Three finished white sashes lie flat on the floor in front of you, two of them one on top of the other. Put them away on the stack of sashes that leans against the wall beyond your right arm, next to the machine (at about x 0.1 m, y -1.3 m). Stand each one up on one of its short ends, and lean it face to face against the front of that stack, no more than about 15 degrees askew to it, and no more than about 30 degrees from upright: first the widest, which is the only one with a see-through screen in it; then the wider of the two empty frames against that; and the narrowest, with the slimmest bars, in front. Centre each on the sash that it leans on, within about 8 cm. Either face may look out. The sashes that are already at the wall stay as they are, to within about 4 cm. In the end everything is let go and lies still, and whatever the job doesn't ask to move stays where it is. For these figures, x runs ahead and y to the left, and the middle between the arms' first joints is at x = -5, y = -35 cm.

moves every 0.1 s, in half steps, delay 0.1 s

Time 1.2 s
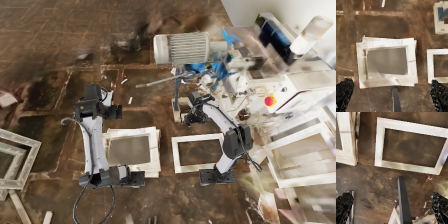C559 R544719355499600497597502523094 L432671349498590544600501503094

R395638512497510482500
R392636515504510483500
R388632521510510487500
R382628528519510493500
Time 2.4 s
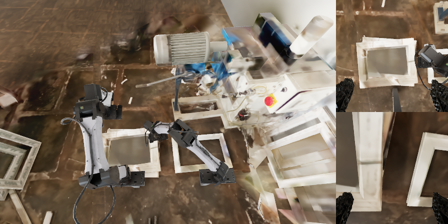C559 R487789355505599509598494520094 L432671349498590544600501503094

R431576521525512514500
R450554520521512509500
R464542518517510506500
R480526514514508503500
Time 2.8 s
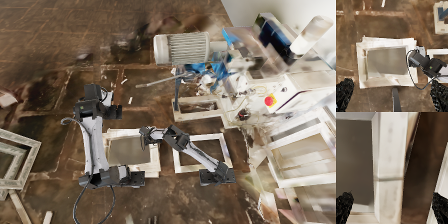C559 R476801356498598518599499517094 L432671349498590544600501503094

R494516511511506500500
R501510508507506497500
R507512506505504496500
R508512503504504494500
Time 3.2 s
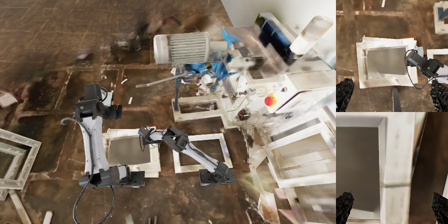C559 R473802357495598521599502516094 L432671349498590544600501503094

R508512503504504494500
R507510502504502494500
R508508499
R506502498
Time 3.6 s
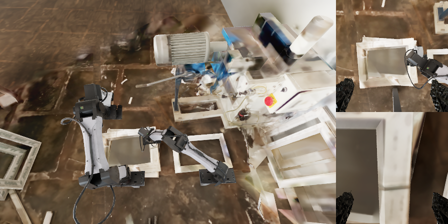C559 R474803358496597523599500514094 L432671349498590544600501503094

hold
hold
hold
hold
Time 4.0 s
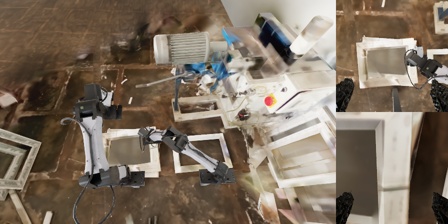C559 R474803358497597524599499514094 L432671349498590544600501503094

hold
R504514494
R505524491
R507550484
R507566480500496500500
R505576479
R499576481502496506500
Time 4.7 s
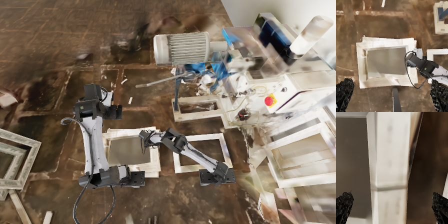C559 R477811354500598522599496515094 L432671349498590544600501503094

R492558490503498507500
R484540498504500509500
R479514506504500509500
R478500509504500509500
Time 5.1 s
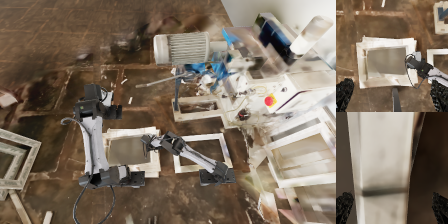C559 R479822351501598521598495517094 L432671349498590544600501503094

R480494508504500509500
R485496506503500507500
R487512505502500506500
R489528504
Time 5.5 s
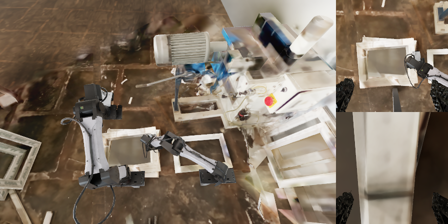C559 R478822352499597522599497517094 L432671349498590544600501503094

R493542503
R499548498
R501542497
R497536499
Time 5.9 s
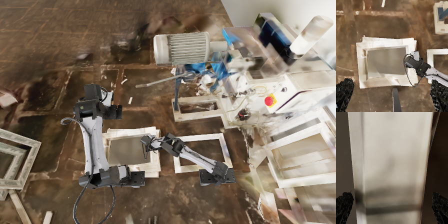C559 R477829352498597523599498517094 L432671349498590544600501503094

R496526500
R494520500
R497512499
R501506497
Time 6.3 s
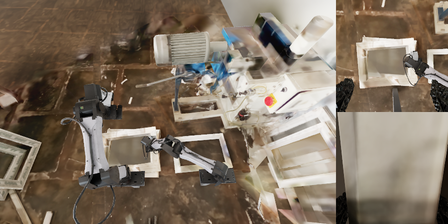C559 R476833352497597524599499517094 L432671349498590544600501503094

R503502497
R503502497
R503502497
R505502496
R505502496
R505502496
R505504496
R505502496
R505502496
R503500497
R503500497
R503500497500500500478
R502500499500500500478
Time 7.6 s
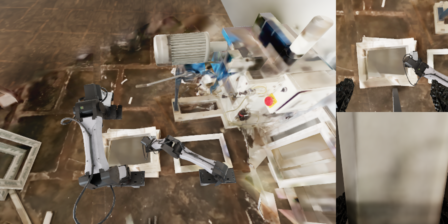C559 R476834352497597524599499517089 L432671349498590544600501503094

R502500499500500500489
hold
hold
hold
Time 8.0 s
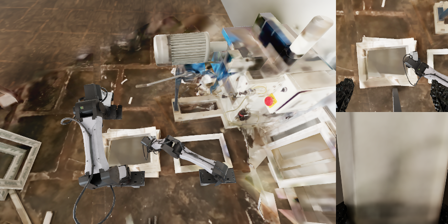C559 R477834352497597523599499517073 L432671349498590544600501503094

R496498501501500502460
R495496504501500502460
R498496505500500500460
R497496503500500500460
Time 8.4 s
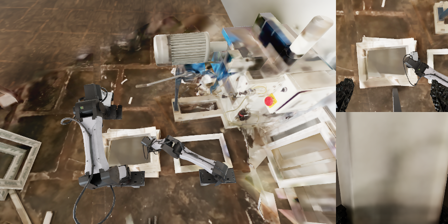C559 R477834352497597523599499517069 L432671349498590544600501503094

R499496503500500500460
R418426537508502531490
R340358568516504562490
R282272591521506586490
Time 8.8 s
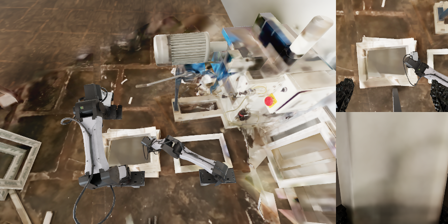C559 R477834352497597523599499516069 L432671349498590544600501503094

R223184616529506611490
R223190616528504609490
R225208614529504611490
R233196614531506610490
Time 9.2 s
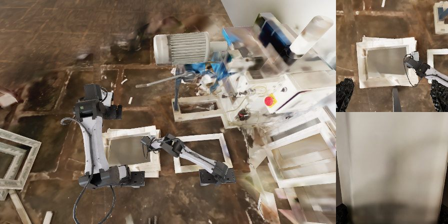C559 R476828352497597524599499516070 L432671349498590544600501503094

R248176613531508606490
R250186612531506606490
R242204613532506608490
R269208613533508599490
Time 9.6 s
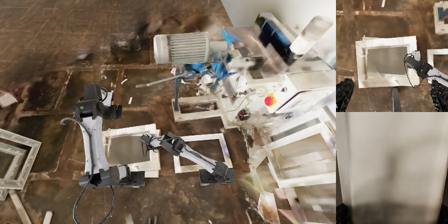C559 R476820353499597524599497515070 L432671349498590544600501503094

R308202608532512586490
R356194603533514571490
R387194605533516560490
R416204609536518557490
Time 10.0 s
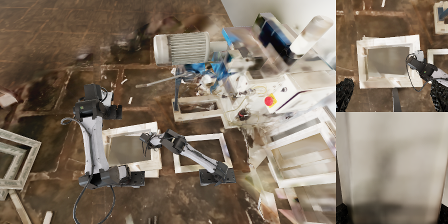C559 R482809352507597525598489514070 L432671349498590544600501503094

R439220612537518554490
R463242614537518556490
R480266613537518556490
R499298610534516560490
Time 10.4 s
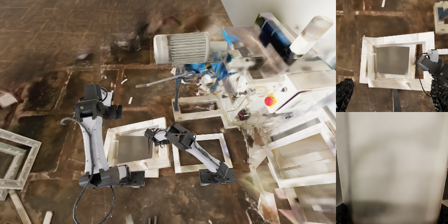C559 R501790353522594526596475510070 L432671349498590544600501503094

R511326608533512562490
R519356608535508566490
R522380616537504567490
R522400625542498567490
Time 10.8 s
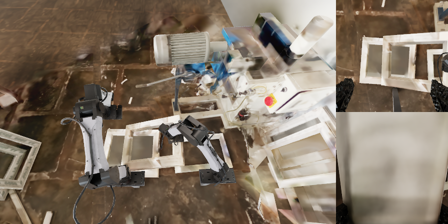C559 R529779353531593520595468504070 L432671349498590544600501503094

R522414636546494568490
R526428640551488568490
R532440645554482567490
R533460637553480567490
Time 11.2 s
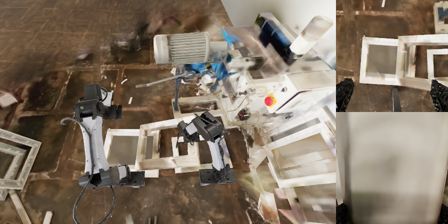C559 R558779352532593516594467502070 L432671349498590544600501503094

R533478631550476566490
R520490627549474569490
R511502625549472569490
R497518624548472573490
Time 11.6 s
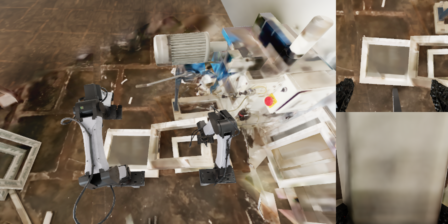C559 R582783352528595516596472500070 L432671349498590544600501503094

R492530615547472574490
R485538597543474575490
R480544585540474574490
R474548575542478578490
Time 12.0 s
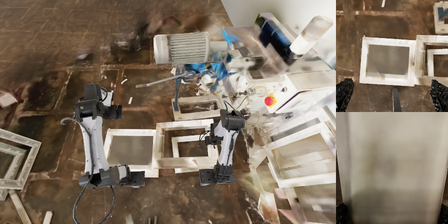C559 R596795352517597516598483499070 L432671349498590544600501503094

R473550567543482580490
R473550552541488581490
R474548538541492583490
R481554523538496573490
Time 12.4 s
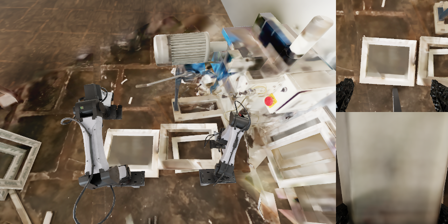C559 R607810350506598517600495497070 L432671349498590544600501503094

R488560509535498568490
R497568503529494546490
R503572503525492531490
R502562510521488515490
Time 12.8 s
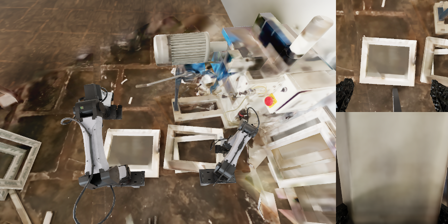C559 R621826345503598518600498491070 L432671349498590544600501503094

R502556506512488504490
R498532507509490501490
R498514507506490500490
R497502510506488500490
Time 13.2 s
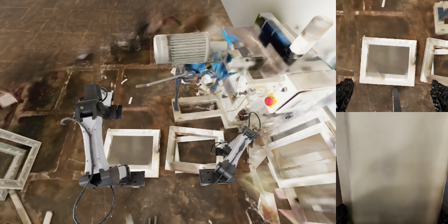C559 R622835343501598521600501490069 L432671349498590544600501503094

R498500512506488498490
R496500510506488498490
R495500509506488498490
R497500510506488498490
R498500512506488498490
R498500512506488498490
R497500510506488498490
R497498510506490498490
R499498509504490499490
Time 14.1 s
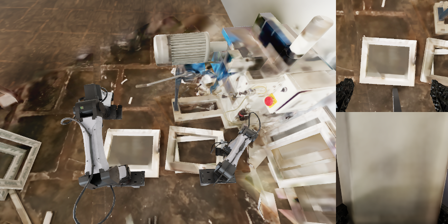C559 R622835344501598522600501490069 L432671349498590544600501503094

R498498507504490499490
R500498504502490499490
R500498504502490499490
R500498504501492497490
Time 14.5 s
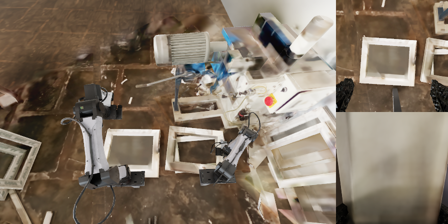C559 R622835344501597523600501491069 L432671349498590544600501503094

R499498503501492497490
R500498500499494498490
hold
hold
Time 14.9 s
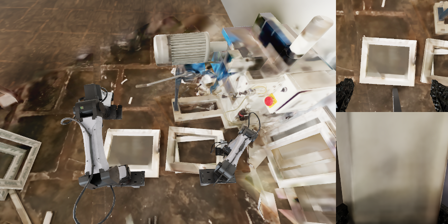C559 R622835345501597524600501493069 L432671349498590544600501503094

hold
hold
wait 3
R499498496497498499514
R499500496497498499509
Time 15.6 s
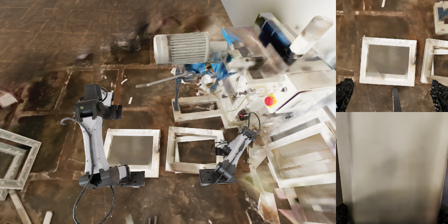C559 R622835345501597525600501494070 L432671349498590544600501503094

R499500496498498501507
R506498500500522506500
R503498503502530510500
R503498503502530510500
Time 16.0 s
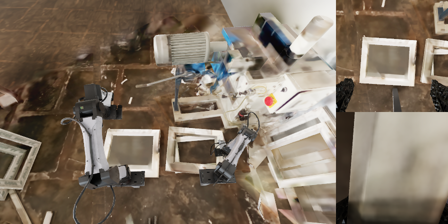C559 R622835344502597523600496509079 L432671349498590544600501503094

R504498505504530509500
R501498504504530509516
R500498504502528510516
R503498501501526508509
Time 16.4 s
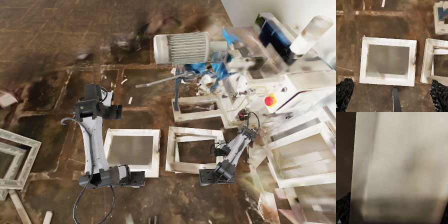C559 R621835345500597524600498507089 L432671349498590544600501503094

R506498498500522504500
R505500496497518503500
R505500496499514503500
R506500498498510501500
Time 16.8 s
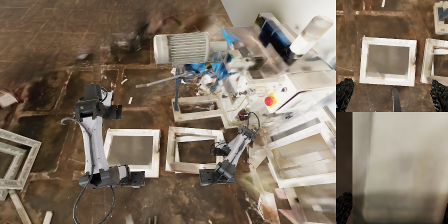C559 R621835345500597524600500500093 L432671349498590544600501503094

R505500496498506501500
hold
hold
R503498501
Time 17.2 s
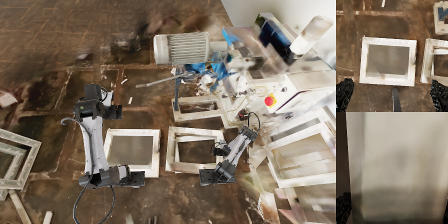C559 R621835344499597524600502496093 L432671349498590544600501503094

R503498503
R503498503
R503498503
R503498503
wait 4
R500480500
R500458500
R501420504
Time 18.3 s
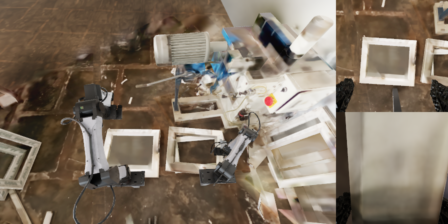C559 R622833345500597524600501496093 L432671349498590544600501503094

R496398500
R447400497487498501500
R400410497477496503500
R342448492469494504500
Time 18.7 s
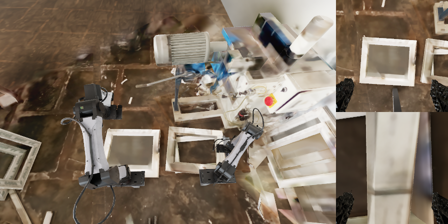C559 R621816347501597524600499497093 L432671349498590544600501503094

R313478484463496504500
R311500474466502501493
R320504470469506497493
R328500474478510494500
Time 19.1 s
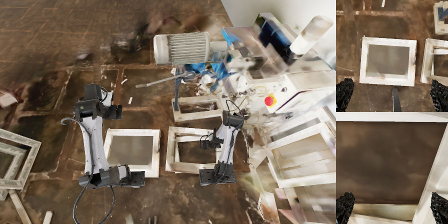C559 R589811350497599510599501511089 L432671349498590544600501503094

R333500480486512491500
R334502488495514487500
R333504497503516486500
R337506496510520487500
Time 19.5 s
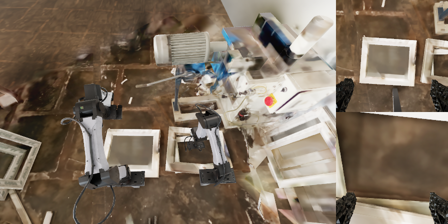C559 R558811348500600504598499518087 L432671349498590544600501503094

R341508490512522487500
R349514487516524487500
R354520485521526487500
R364532479525526488500
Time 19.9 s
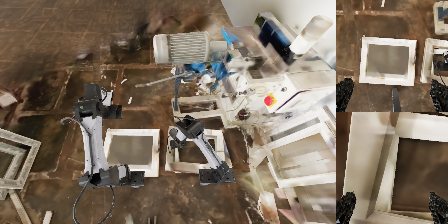C559 R523809351499599516598498517087 L432671349498590544600501503094

R379542473527528487500
R398544476529528491500
R410542484531528492500
R436538491528526495500
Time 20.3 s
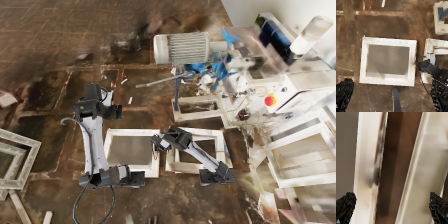C559 R493809349496595531599500511087 L432671349498590544600501503094

R453538495526524496500
R483538496521520494500
R496542495518516491500
R517540495511512489500
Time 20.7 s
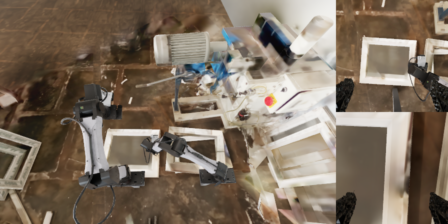C559 R478810349495590543600504504087 L432671349498590544600501503094

R529540493508510488500
R538538492504508488500
R536538492504506488500
R533540491504504490500
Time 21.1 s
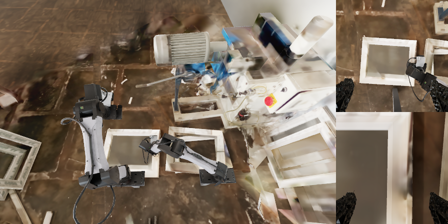C559 R477810350497589545600504501087 L432671349498590544600501503094

R531538492504504490500
R527534492503502490500
R513520495
hold
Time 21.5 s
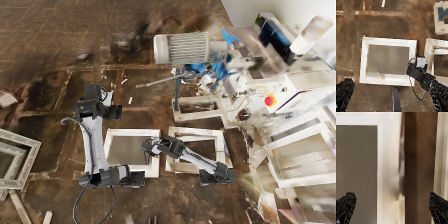C559 R481815348502589546600499499087 L432671349498590544600501503094

R493496505
R496496501
hold
hold
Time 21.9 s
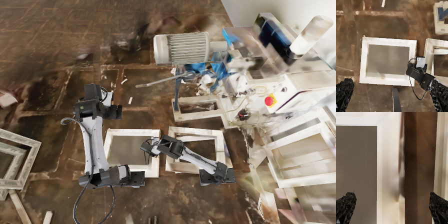C559 R481815349502588547600499499087 L432671349498590544600501503094

hold
R501510497
R500520496
R502544493498498501500
R502564488
R503576486498496501500
R499578487
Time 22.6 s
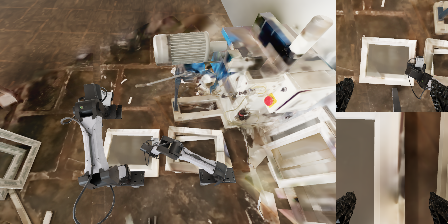C559 R482821348503589546600497499087 L432671349498590544600501503094

R491560493
R484542498503498507500
R481520501503498507500
R482508503503500507500
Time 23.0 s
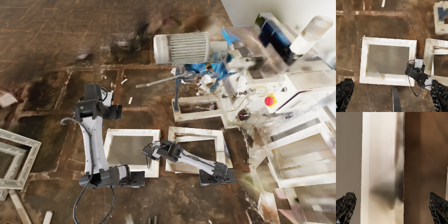C559 R484831345504589545600495501087 L432671349498590544600501503094

R484502504503500507500
R487502505503500507500
R491518504502500506500
R491532504502500506500
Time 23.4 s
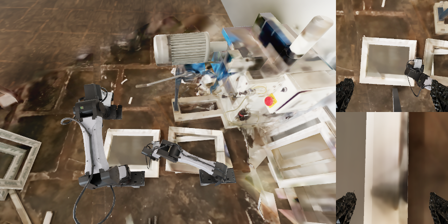C559 R482832345503589546600496501087 L432671349498590544600501503094

R494538502
R498534501
R498520501
R493508503
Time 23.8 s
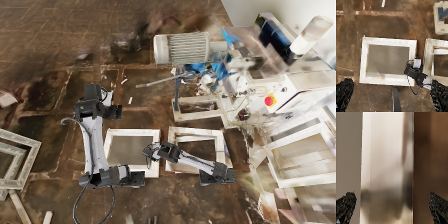C559 R482837345503589546600497501087 L432671349498590544600501503094

R493500503
R493500503
R494500502
R496500501
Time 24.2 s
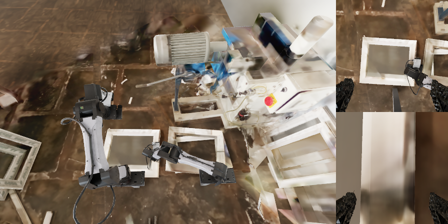C559 R482837346502589546600497501087 L432671349498590544600501503094

R496500501
R496500501
hold
hold
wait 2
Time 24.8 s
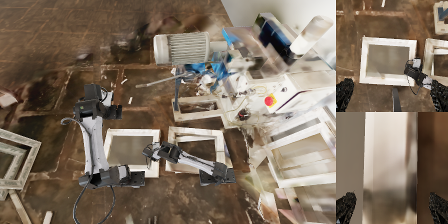C559 R481837346501588547600498501087 L432671349498590544600501503094

hold
hold
R502504499500500500473
R500504500500500500473
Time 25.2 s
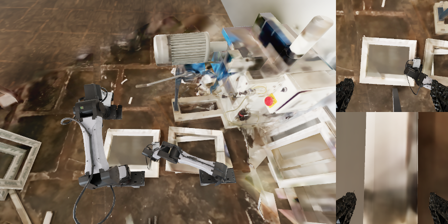C559 R481837346501588547600499501081 L432671349498590544600501503094

R500504500500500500460
R498502501500500500460
R498500501500500500460
R500500500499500498460
